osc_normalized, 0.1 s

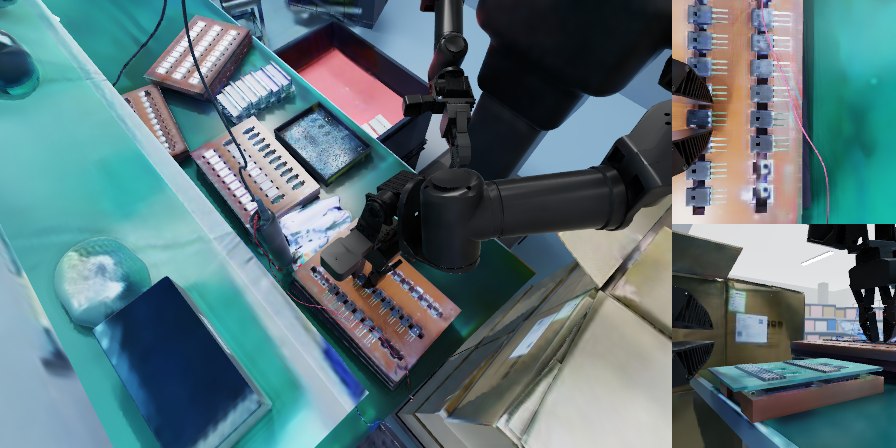R 229 20 76, 66 75 0, 0 0 -100, 9. L 588 72 72, 22 3 -98, 3 -100 -2, 22. Camera 780 220 757, -30 -35 -89, -75 66 -1

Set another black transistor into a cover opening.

[0.000, 0.000, 0.000, 0.000, 0.000, 0.000, 0.78, 0.000, 0.003, 0.000, 0.005, -0.001, 0.002, 0.84]
